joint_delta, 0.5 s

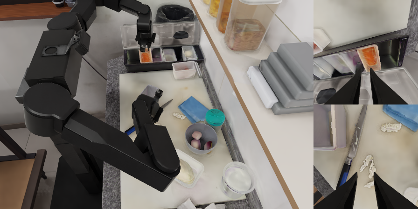R joints -69 27 102 -123 -70 -43 62, 319 -23 106, 16 25 -95, 83 -56 -1, 34. L joints 96 -72 -108 101 47 -73 -56, 330 415 180, 4 17 -98, -96 27 0, 19. Camera 266 -625 922, 7 64 -77, 99 -12 0

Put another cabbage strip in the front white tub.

R534564515516530562473501 L500500500500500500500501
